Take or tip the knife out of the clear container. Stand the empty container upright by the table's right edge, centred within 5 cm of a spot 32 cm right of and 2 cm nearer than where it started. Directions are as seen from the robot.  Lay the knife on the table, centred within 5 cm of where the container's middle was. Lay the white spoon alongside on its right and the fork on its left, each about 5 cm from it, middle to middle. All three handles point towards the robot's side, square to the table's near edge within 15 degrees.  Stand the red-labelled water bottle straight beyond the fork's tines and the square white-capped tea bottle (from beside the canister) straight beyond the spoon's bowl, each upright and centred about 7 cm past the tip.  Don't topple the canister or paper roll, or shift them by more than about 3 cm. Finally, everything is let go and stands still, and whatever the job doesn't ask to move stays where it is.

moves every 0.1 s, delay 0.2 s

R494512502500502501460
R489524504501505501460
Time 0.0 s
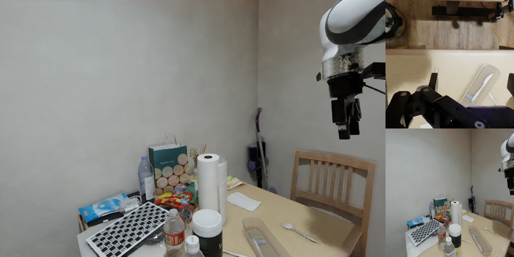C508 R606529375508599488420499440088e633445269

R482536507501507502460
R477544509502509503460
R475546510502510503467
R481533508501508503477
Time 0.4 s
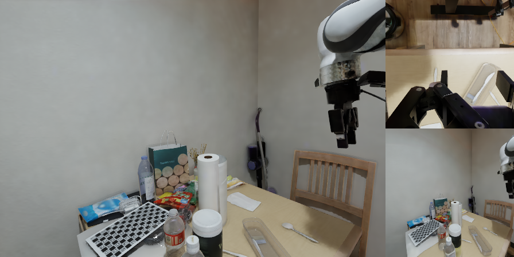C508 R604535376507599488418499443060e632444271

R481532508502508503487
R479533509502509503500
R476538510503510503500
R480532507502508503500
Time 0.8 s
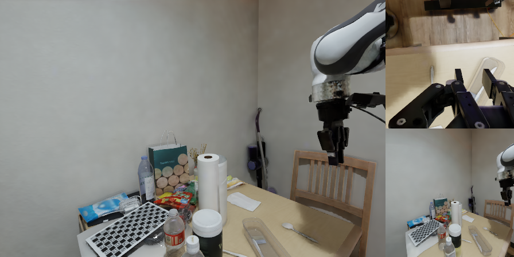C508 R599546378505599488414498449032e629443277

R479534508502508503500
R478536509502509503500
R476540510503510503500
R480533508502508502500
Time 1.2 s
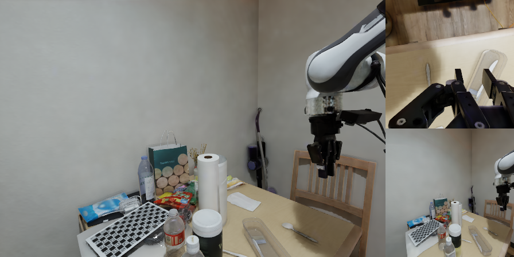C508 R594557380501599489411496455032e626442282

R480535508502508502500
R479536509502509502500
R477540510503510503500
R481533508502508502500
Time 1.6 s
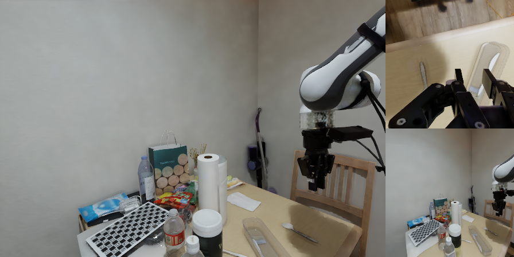C508 R589567382499600491408495461032e622442289

R480535509502508502500
R479537510502509502500
R476541511503510503500
R482532508502508502500
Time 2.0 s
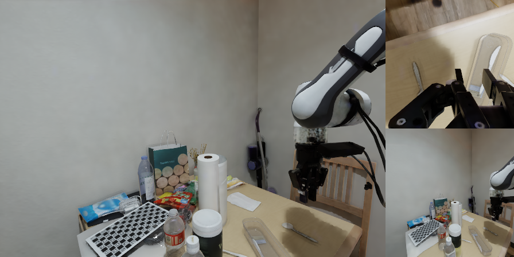C508 R584578384497600492406494467032e617443297

R482534509502508502500
R480536510503508502500
R480532511503508502500
R480533511503508501500
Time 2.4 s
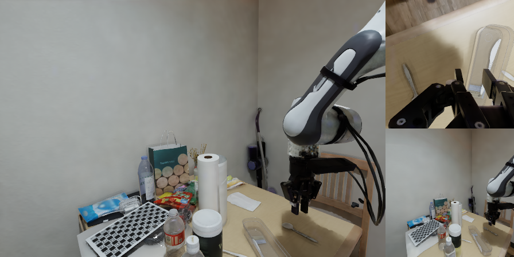C508 R579588385494600494404493474032e610446305

R482531511502508501500
R483527512502507501500
R486519512502505501500
R487516512502505501500
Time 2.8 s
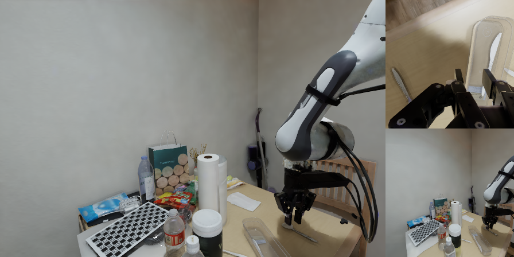C508 R575597386493600496402492480032e605449312

R488513511502505502500
R488512510502505502500
R489511509502504502500
R491508509502503501500
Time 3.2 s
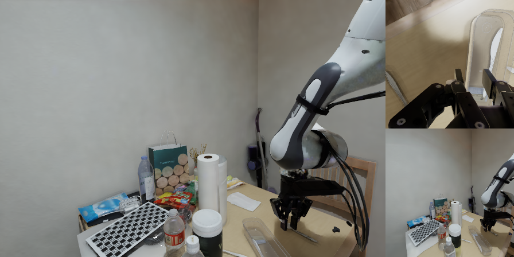C508 R573603388492600497402492483032e601451316

R492508509502502501500
R492508509502503501500
R491509508502503501500
R492507508501503501500
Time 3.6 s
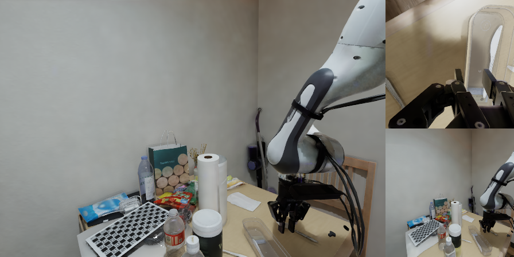C508 R571605388492600498402492485032e599453318

R493505507501502501500
R494502508501502501500
R495501507502502502500
R495500507502502502500
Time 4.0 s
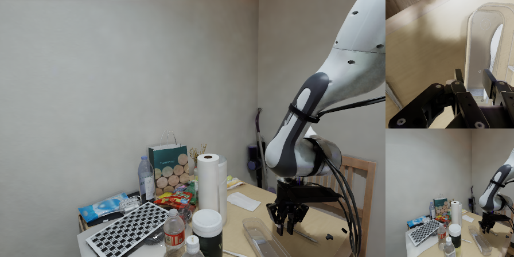C508 R571607389492600498401492485032e598454320

R495500506
R497500505
R499500504
R500500503
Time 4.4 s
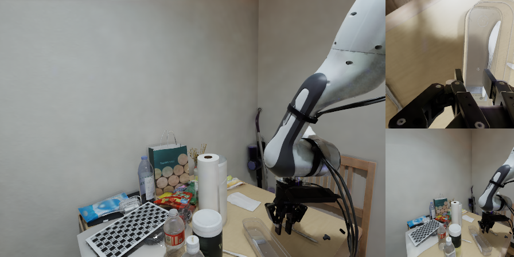C508 R569607389491600499401491487032e598454320

hold
hold
hold
hold
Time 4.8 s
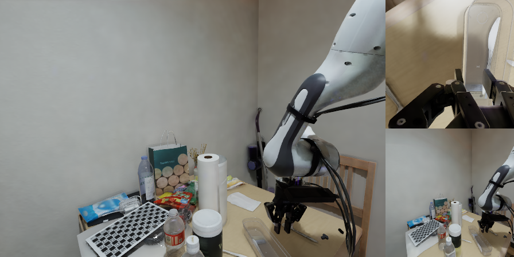C508 R569607390491600500401491488032e598454321

R498511502
R496523505
R495536507
R495543507
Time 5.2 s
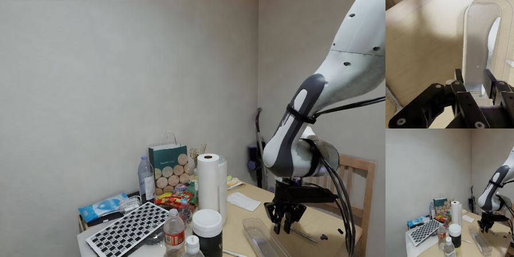C508 R569609391490600500401490487032e597456323

R496537506
R496534505499501499489
R496528505500501499489
R496522504500500500491
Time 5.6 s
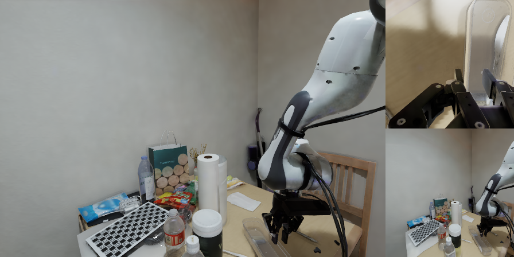C508 R568618391491600500401491487031e594461329

R497519504500500500494
R498516503500500500494
R499513503500500500495
R498510502
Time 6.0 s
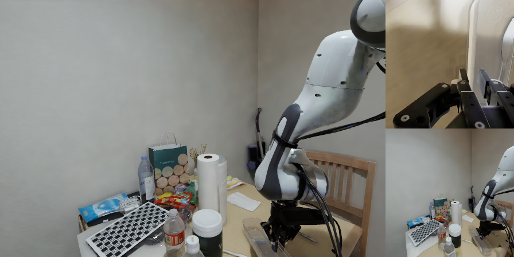C508 R567626392491600499401491488017e591466334

R498508502
R498507502
R499506502
R500505502
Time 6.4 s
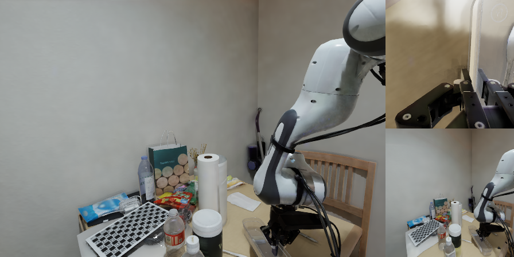C508 R567629392491600499401491488015e590469336

R500504502
R500505501
R500505501
R500505500
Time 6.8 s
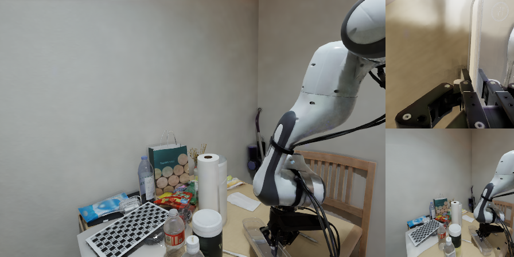C508 R566630392491600499401491488015e590469337

R500505500
R500505500
R501505500
R501505500
R501505500
R501505500
R501505500
R501505500
R501505500
R501505500
R501505500
R501502500500500500485
R501500500500500500485
R501500500500500500487
R502498498
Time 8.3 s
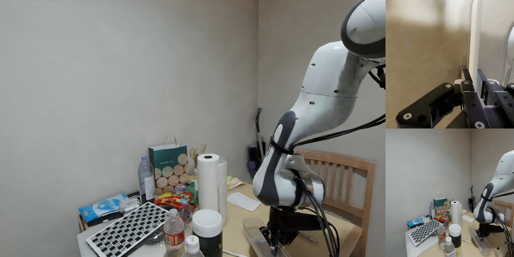C508 R566630393491600500401491488008e590469337

R502498498
R502498498
R502489498
R502481498
R502469498
R502458498
R502460497
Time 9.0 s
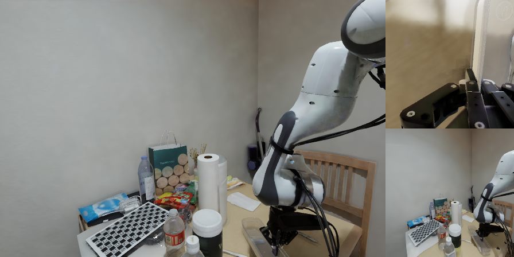C508 R566629393490600500401491488003e591469337

R502466493
R503474489
R505481487
R505484488498500498497
